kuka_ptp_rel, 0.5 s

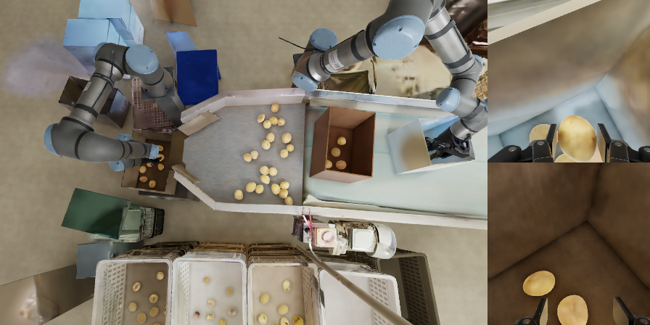R joints -109 -168 -116 -13 107 -155, 259 -533 106, -31 42 -85, 76 65 5, 66. L joints -32 -116 -96 -60 66 84, 525 775 592, 33 -26 -91, -44 -89 9, 44. Camera 687 -26 1725, -19 2 -98, 11 99 -1

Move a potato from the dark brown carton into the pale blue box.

R: PTP_REL {A1 -0.03, A2 0.30, A3 -0.13, A4 -0.18, A5 -0.01, A6 -0.03}
R: GRIP(65.6)
L: PTP_REL {A1 1.38, A2 3.96, A3 6.05, A4 -10.99, A5 -0.12, A6 1.49}
L: GRIP(57.8)
